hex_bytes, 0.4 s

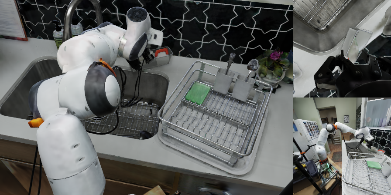R -14 746 951, 5 89 45, -58 -34 74, 58. Camera 848, 0 73 68, 100 0 0

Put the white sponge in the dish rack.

7FD80080880080080057C
